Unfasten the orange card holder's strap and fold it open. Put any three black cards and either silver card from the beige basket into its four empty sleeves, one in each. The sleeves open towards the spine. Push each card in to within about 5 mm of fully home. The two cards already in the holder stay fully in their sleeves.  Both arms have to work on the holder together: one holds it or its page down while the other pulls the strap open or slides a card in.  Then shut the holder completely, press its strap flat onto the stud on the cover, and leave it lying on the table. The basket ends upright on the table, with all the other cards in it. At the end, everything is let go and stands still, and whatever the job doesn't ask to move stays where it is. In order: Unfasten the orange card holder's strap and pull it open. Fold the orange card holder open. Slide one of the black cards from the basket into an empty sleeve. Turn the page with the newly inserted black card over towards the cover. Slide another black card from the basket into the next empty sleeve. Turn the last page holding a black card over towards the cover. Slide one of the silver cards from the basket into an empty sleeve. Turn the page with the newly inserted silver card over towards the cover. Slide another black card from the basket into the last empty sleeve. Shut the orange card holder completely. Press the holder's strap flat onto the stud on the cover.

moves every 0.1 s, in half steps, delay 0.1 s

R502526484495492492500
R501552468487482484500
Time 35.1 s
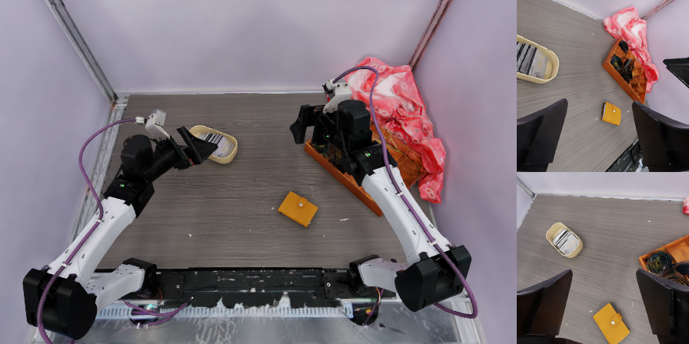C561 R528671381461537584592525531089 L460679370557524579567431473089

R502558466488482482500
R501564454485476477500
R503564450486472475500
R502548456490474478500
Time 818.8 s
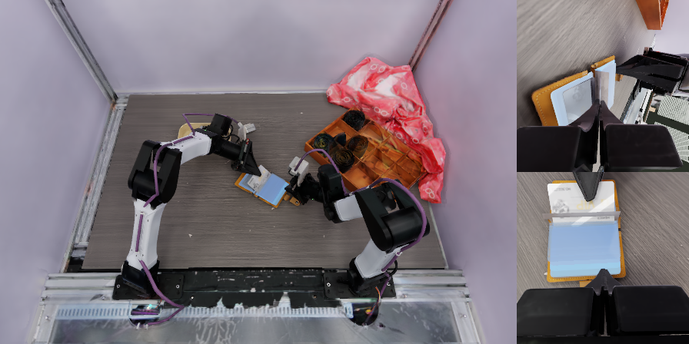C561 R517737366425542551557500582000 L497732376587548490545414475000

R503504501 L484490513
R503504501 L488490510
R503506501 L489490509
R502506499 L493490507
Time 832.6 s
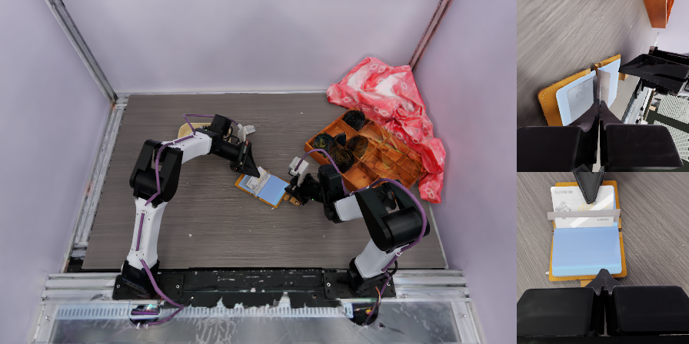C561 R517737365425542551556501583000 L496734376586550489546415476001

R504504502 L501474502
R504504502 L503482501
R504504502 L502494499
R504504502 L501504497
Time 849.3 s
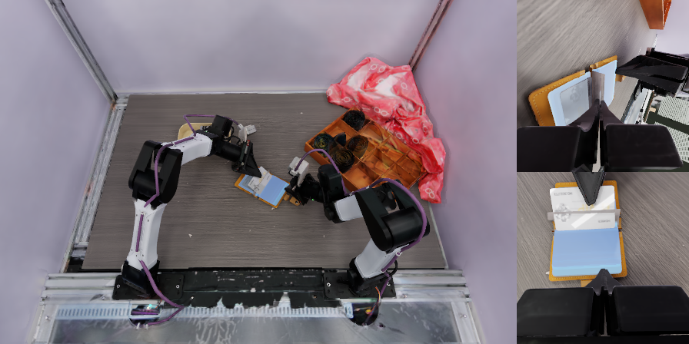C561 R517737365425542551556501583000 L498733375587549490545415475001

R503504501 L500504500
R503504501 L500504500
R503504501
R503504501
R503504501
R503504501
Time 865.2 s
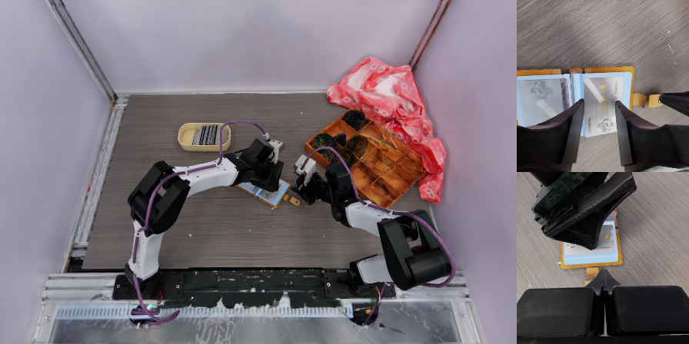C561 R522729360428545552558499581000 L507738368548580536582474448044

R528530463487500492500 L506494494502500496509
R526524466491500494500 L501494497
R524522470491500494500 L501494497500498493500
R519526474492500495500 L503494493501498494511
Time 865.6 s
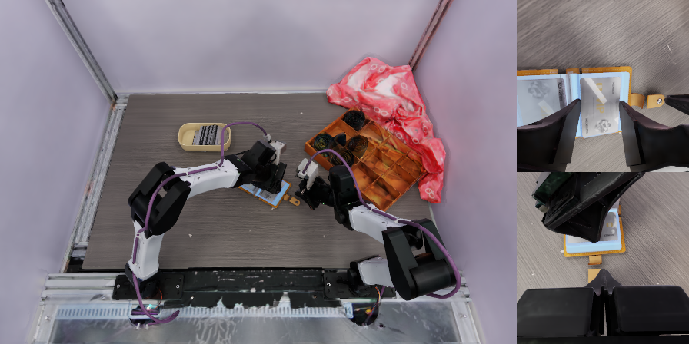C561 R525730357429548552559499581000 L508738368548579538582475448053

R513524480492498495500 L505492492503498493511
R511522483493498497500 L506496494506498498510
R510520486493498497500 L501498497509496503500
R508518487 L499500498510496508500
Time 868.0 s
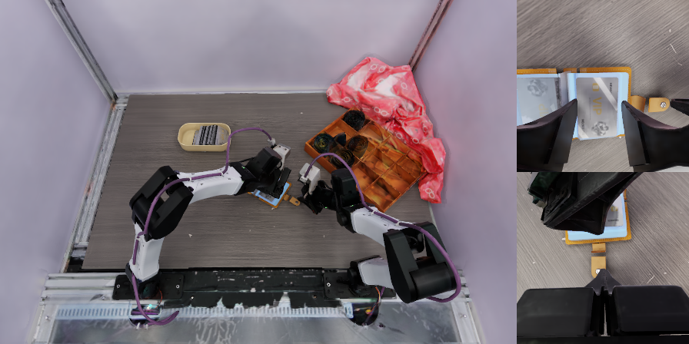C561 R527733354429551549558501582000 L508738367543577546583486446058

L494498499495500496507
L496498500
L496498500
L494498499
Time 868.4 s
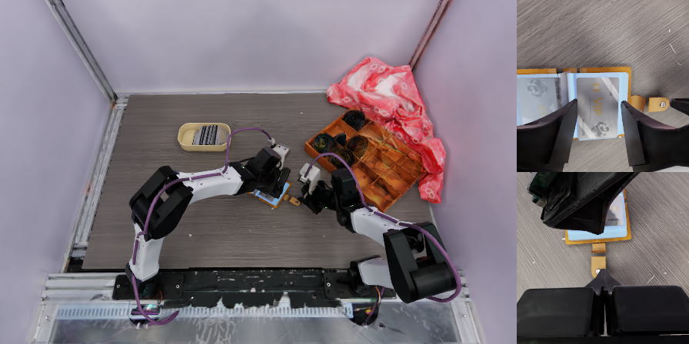C561 R527733354430551549558501582000 L508738367544577546583485446058

L494498499
L494498499
L494498499
L494498499
L494498499
L494498499
L494498499
L494498499
L494498499
L494498499
L494498499
L496496500491500489500
L493492500486500483500
L493490500483500478500
L493490500481500474500
L493490500481500474500
L491490501479500475500
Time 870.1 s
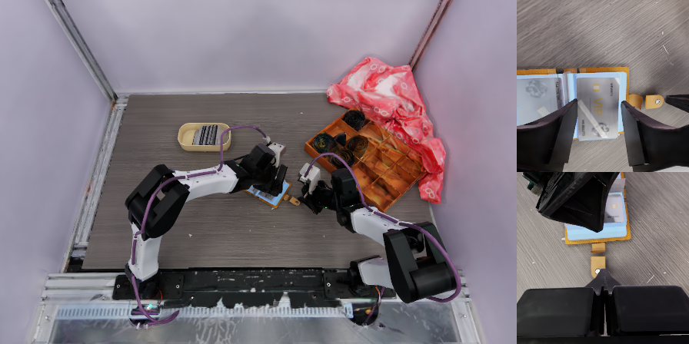C561 R527733354430551549558501582000 L508737367552575541580473447058

L491488501479500475500
L491488501479500475500
L493488500481500474500
L493488500482500476500
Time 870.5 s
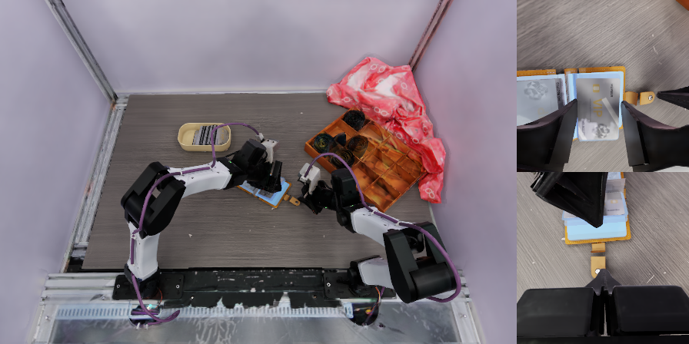C561 R527733354430551549558501582000 L508736368561571534576458450057

L494490499486498483500
L496492498491498489500
L496494498495498496500
L496494500
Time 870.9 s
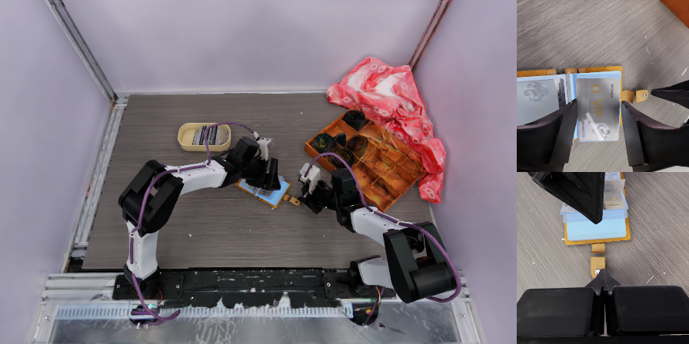C561 R527733354430551549558501582000 L508735368566569531573452452057

L496494500
L496494500
L496494500
L496494500
L496494500
L496494500
L496494500
L496494500
L496494500
L494492502492498491500
L494490502487498484500
R496490512502500503500 L494488502484498479500
R489480524506500506500 L494486502482498476500
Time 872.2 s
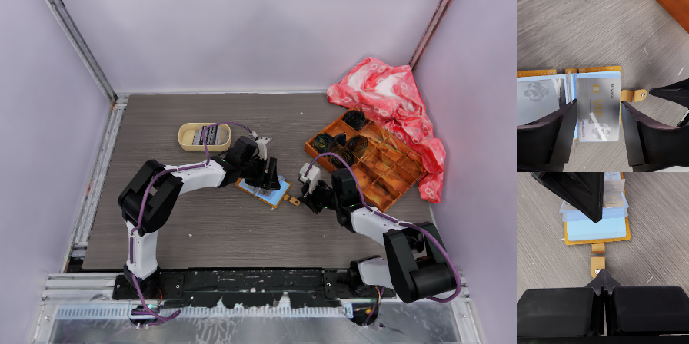C561 R527732355430551549558501582000 L507735368569566529571447454057

R481472534507500510500 L494486502480498477500
R476470537508498512500 L494486502479500475500
R473472536509498513500 L496484500481500474500
R471470536509496513500 L496484500481500474500
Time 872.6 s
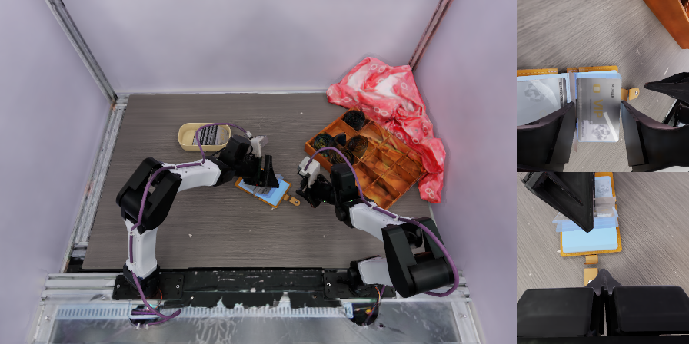C561 R525729361429547552559500581000 L507734368576561524565435460057

R466472532507494515500 L497484502484500475500
R462474527507494515500 L498484501486502478500
R464478518506492513500 L500484500487502480500
R472486509504494509500 L500484500490502485500
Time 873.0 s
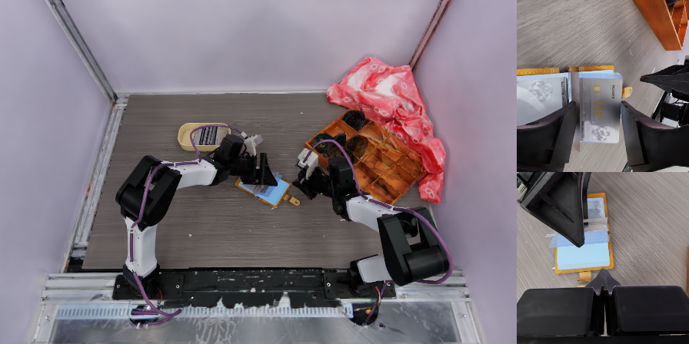C561 R521725366427541554559501580000 L506733368581555521558427465056

R477486508505494508500 L502484499493502490500
R477488508504494507500 L502486499496502493500
R477490508504494507500 L502486499497502495500
R475490509504494507500 L502486499
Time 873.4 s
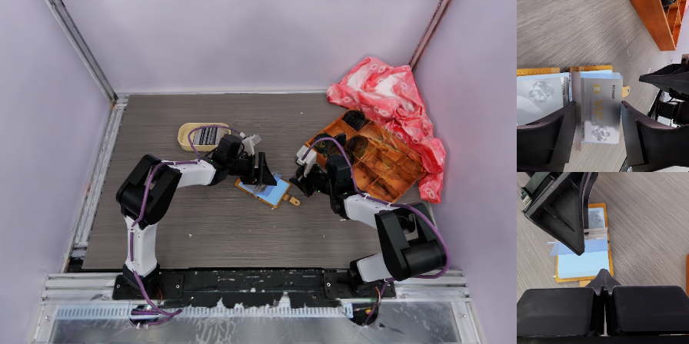C561 R519724368425539554559501581000 L506733368582553520557425466056

R477488508504494507500 L502486499
R480490506504494507500 L504486500
R483492504503496505500 L504488500
R486496500500496504500 L506488501
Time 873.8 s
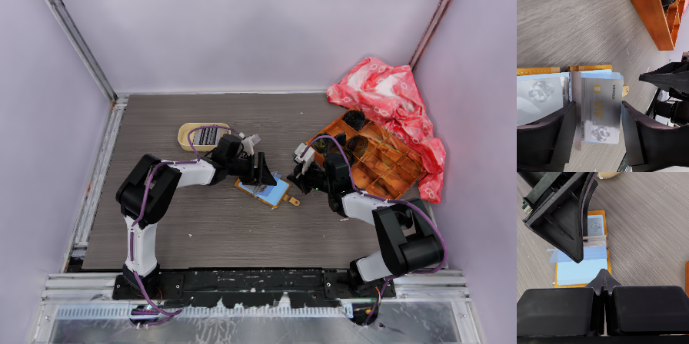C561 R518723370425536555559500581000 L506733368583553519556424468056

R488498496 L506488501
R488500496 L504488502
R490500495 L504488502
R491500497 L505488504
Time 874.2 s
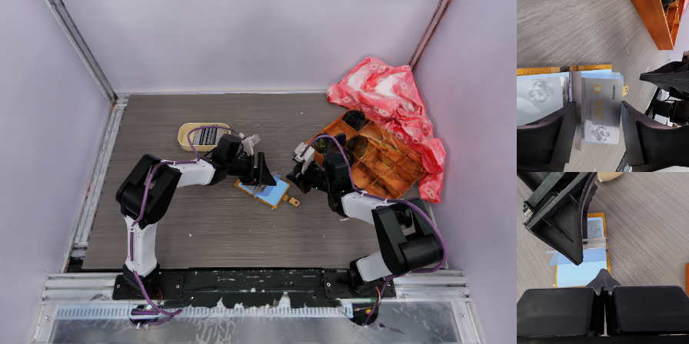C561 R517722370424536555559501581000 L505733368583553518556424468056

R492500495 L505488504
R495500496 L505488504503502498507
R496500498 L505488504
L505488504
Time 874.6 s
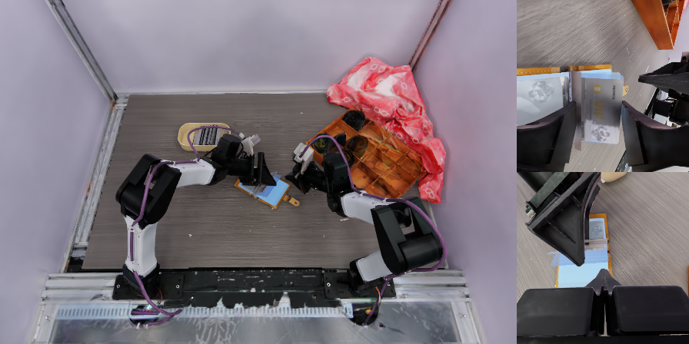C561 R516722369423535554558501582000 L505733367583553518556423469056

L506488506
L505490508506500498500
L505490508508498497500
L504490509508498497500
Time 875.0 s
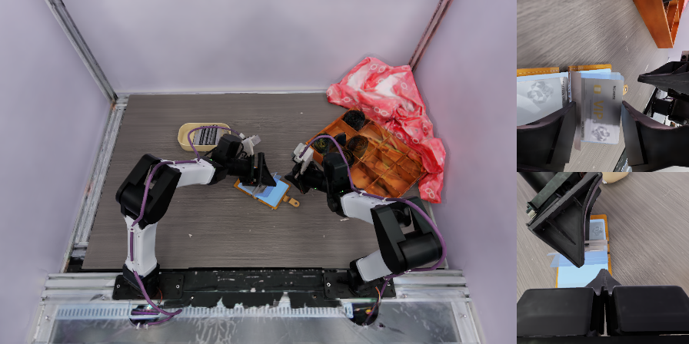C561 R516722369423535553557501582000 L505733367583554517556423469056

L504490509508498497500
R495502503 L502490511506498498500
R489502505 L502492511506498498500
R484502508 L502492511506498498500
R483500511 L503492508506498498500
R486500516 L503494508
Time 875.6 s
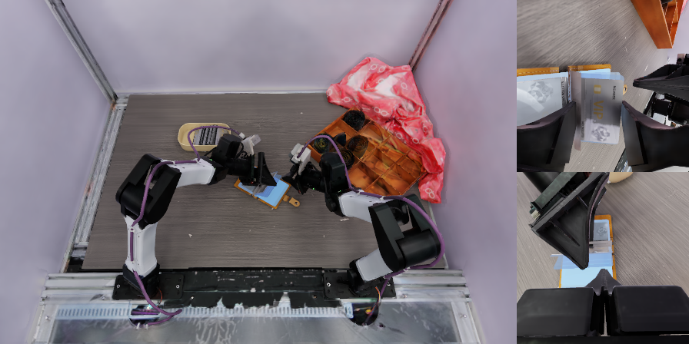C561 R513723369422535551555503583000 L506733368583553518555423468056

R489500519 L500496504
R491504520503506498500 L498498504
R491508520503506498500
R496512517503506498500
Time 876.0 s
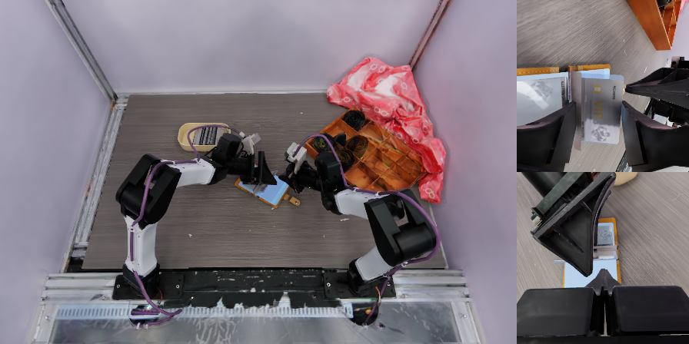C561 R511724370421535551555502584000 L506732368583552519555423467056

R500514514502506499500
R503514512503506498500
R505514511504506500500
R504512509503506498500
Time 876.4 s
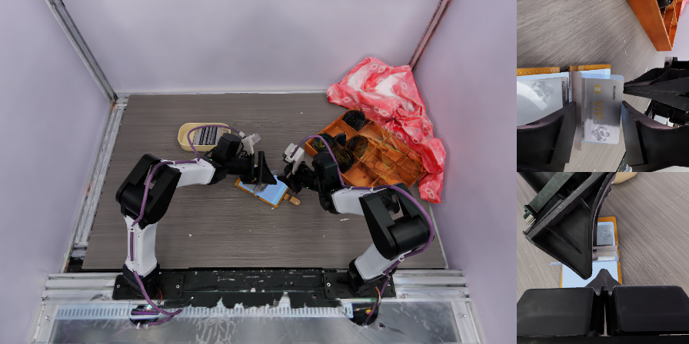C561 R510726371421535551555502584000 L506732369583552519556424467056

R506516506
R507520503
R508518502
R510518501
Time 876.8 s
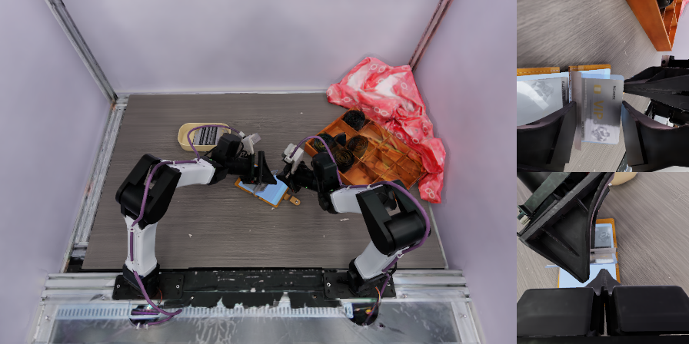C561 R509727372421534551555501583000 L506732369583552519556424467056

R511514498
R511514498
R509514496498506497500
R511516495498506497500
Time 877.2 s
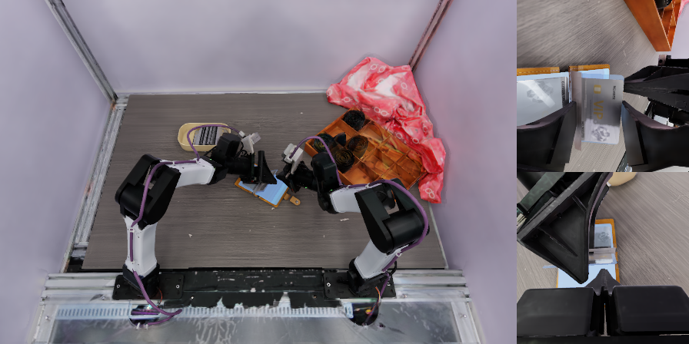C561 R509727373421534552555500583000 L506732369583552520556424467056

R510516493
R508514495
R503506498
hold
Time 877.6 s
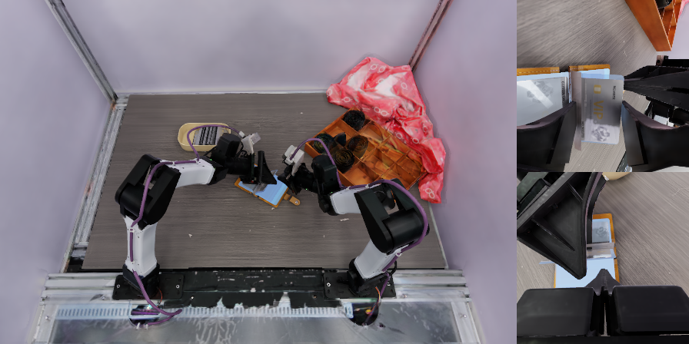C561 R511729372423535553557500582000 L506732369583552520556424467056

hold
hold
hold
R498504504 L500500500500502500514
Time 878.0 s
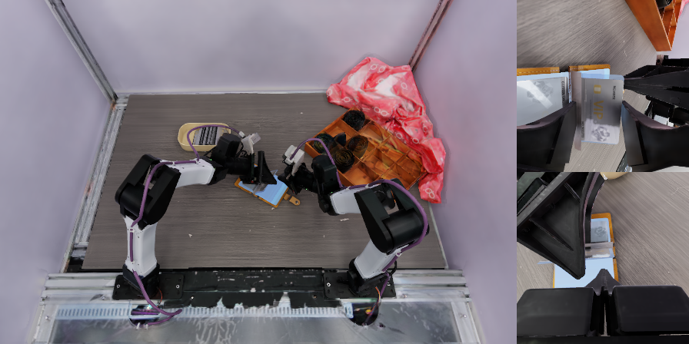C561 R511729372423535554557500582000 L506732369583552520556424467056

R495508508 L500500500500500500510
R495508508 L502500499500502500507
R495502508
R495490508 L485488495
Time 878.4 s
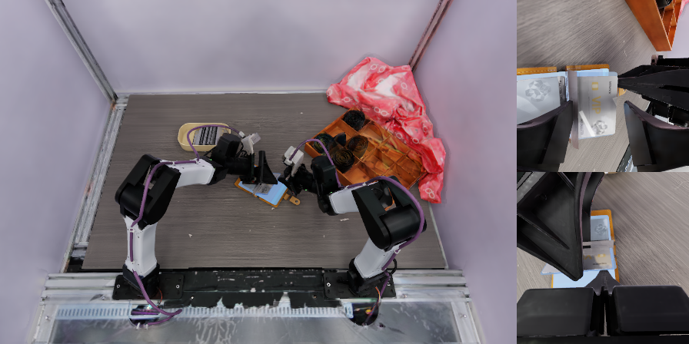C561 R511732372424537553557502582000 L506732369583552520556424467066

R494486509 L470474494
R495488508 L459464488
R495490508 L450458485
R497490509 L449446490496496500500
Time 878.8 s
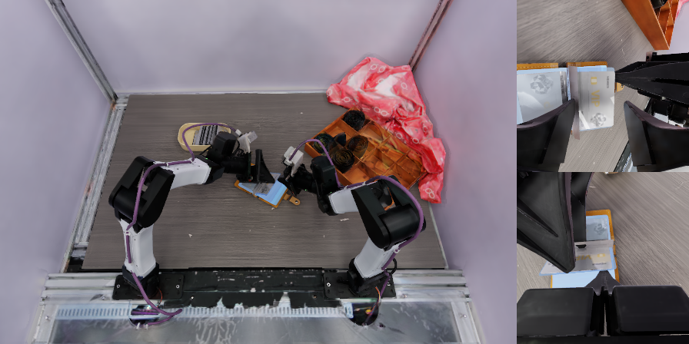C561 R510731372423536553557501582000 L502727369583551522556424465066

R497490507 L448440493495490503500
R499494506 L452442496494486506500
R485498503499498498500 L447460518493484507478
R473498503495498496500 L440484539492480510478
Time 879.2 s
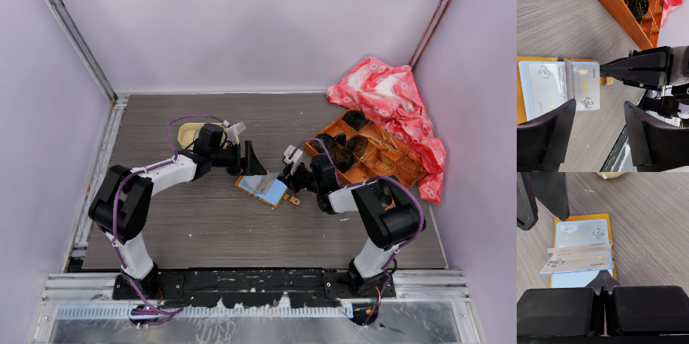C561 R510730373423535553557500582000 L495713369583549527556425465060

R463500502494500494500 L434504560490478511485
R464510500489502490500 L433512572493476512500
R470520498487504487500 L439512578498478511500
R474524500484504486500 L443520578498480511500
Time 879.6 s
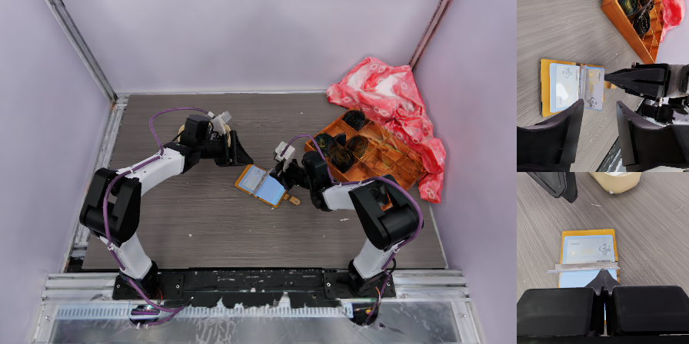C561 R502727374422535552555499584000 L486710379578550536561426471044

R474522505486506485500 L442530580495480510500
R474524507486506485500 L441538581493478512500
R476526506486506485500 L441540581493478512500
R478528510484504486500 L441536581493478512500
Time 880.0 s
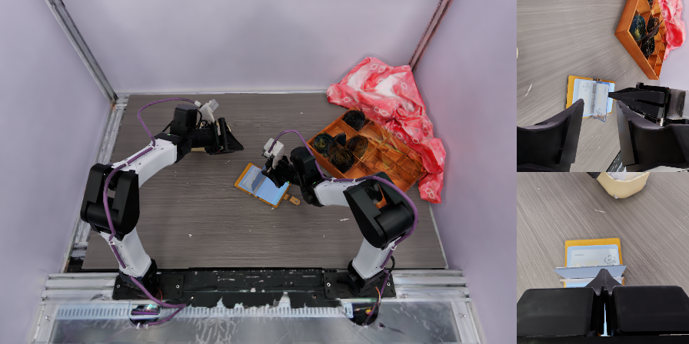C561 R496726376424539551555498583000 L477710391573551545565428476044

R479528511484504486500 L441532581495478510500
R479528511486504485500 L441534581495478510500
R486514516488502489500 L437536579494478509500
R495500522489500490500 L435540580494478509500
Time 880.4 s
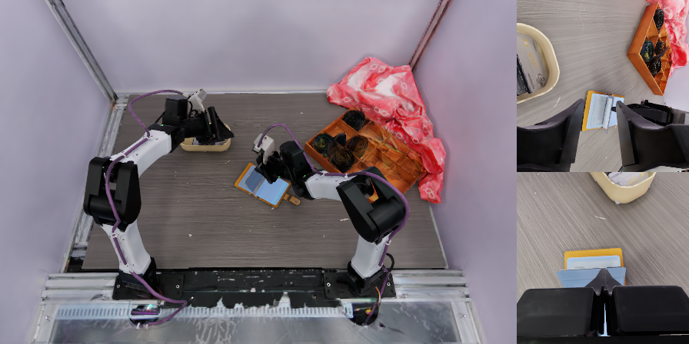C561 R490726379425543550555499583000 L469709403567552553569430481044

R505490530491498494500 L434540579494478509500
R508494535492492495540 L427546571494476509500
R511506536493486497540 L420550561494476509500
R516518535492482495540 L416554554494478509500
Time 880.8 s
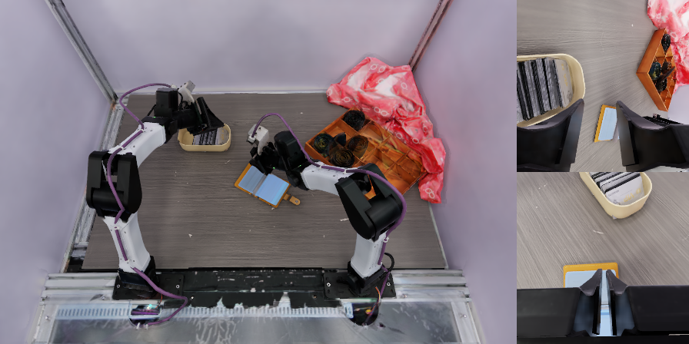C561 R488721386424542549554500584038 L459711413560553560572432488044

R513524532493478497512 L412560548495478510500
R508520531494474499508 L408560543497478509500
R505516530496474500500 L410562534498478508500
R506516539496470500500 L436554527499484506500
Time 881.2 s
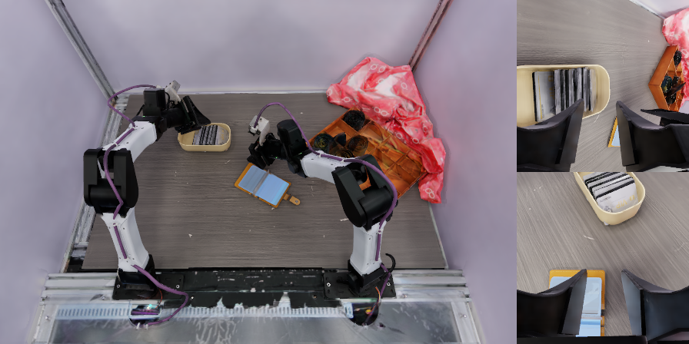C561 R488722393420542542547501588049 L446714419552554566575434495044

R505516544497468502500 L463552517498490504500
R504516550497466502500 L487550509495494503500
R504520547495464503500 L494546506493496504500
R498524542495462503500 L494546506493496504500
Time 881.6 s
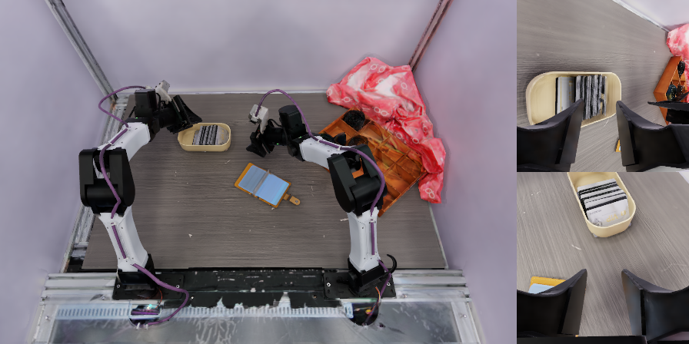C561 R487721405414539533536499593049 L441715420549553569576434497044

R492528536493462504500 L496544505492498503500
R483534525493462504500 L498540504494498502500
R480540513492466503500 L499528503
R486538500489472502500 L499508503
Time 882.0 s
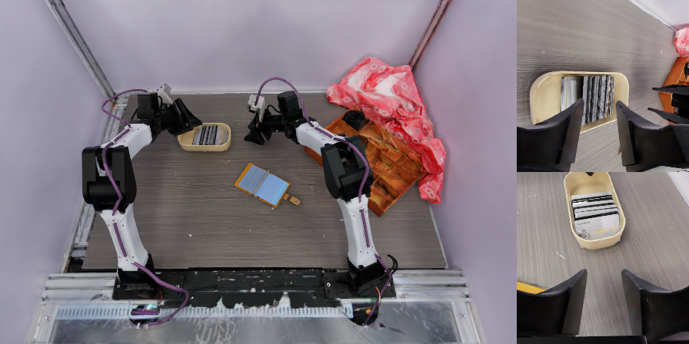C561 R482723414409535521521498598049 L441721421547557568576435501044

R486534490488478500500 L501496502
R489530486490484499500 L501494502
R487526487491486501500 L502496499
R490526488491490501500 L502496499
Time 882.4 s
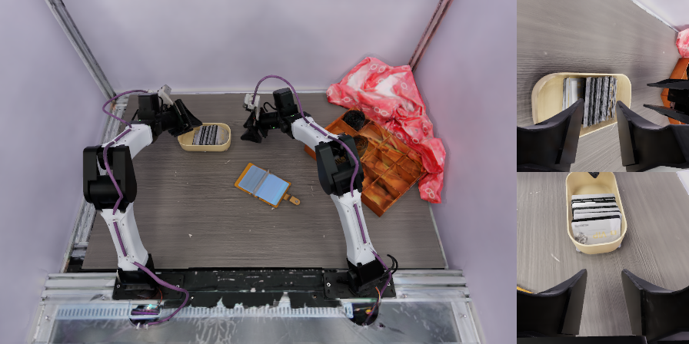C561 R480726416407535515515498599049 L441721421547556568576436500044

R487526487490490499500 L501496497
R485526484490490499500 L501498497
R482522483492490498500
R484524482493490500500 L502496499
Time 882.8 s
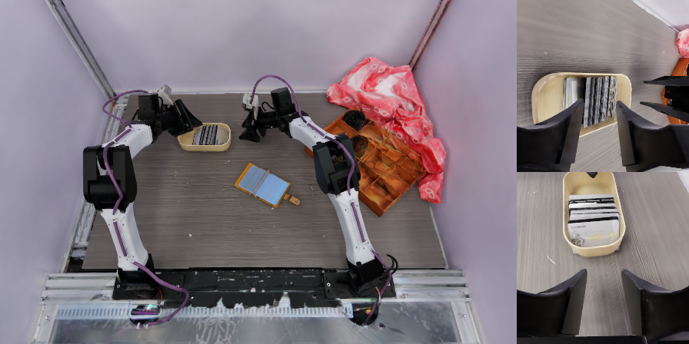C561 R477727418407534513514498599049 L441722421547556568576436500044

R490522480492490498500 L502496499
R497520481490492499500 L502494499
R501518483490492499500 L502496499
R502516482493492500500 L502496499
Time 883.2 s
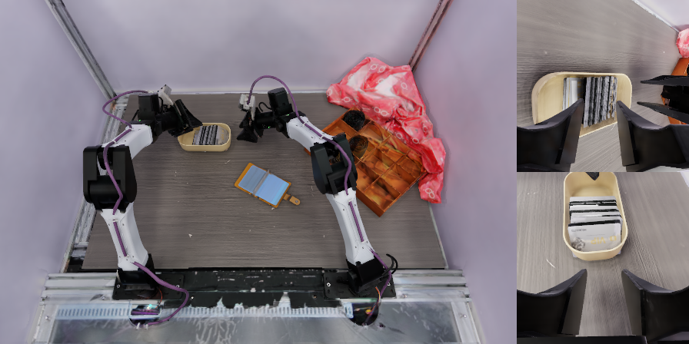C561 R476728418407534512513499599049 L441722421547556568576436500044

R502516482493494500500 L502496499
R504518481492494498500 L502496499
R502518482492494498500 L502496499
R505518485492496498500 L502496499
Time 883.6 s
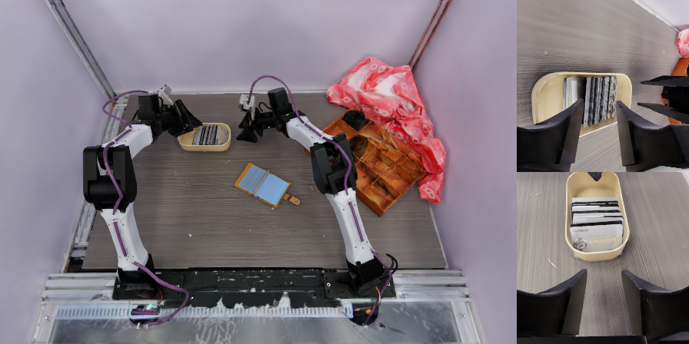C561 R476728417407534510511500599049 L441722421547556568576436500044

R503514491 L502496499
R502508496 L502496499
R502504499 L502494499
L501494502
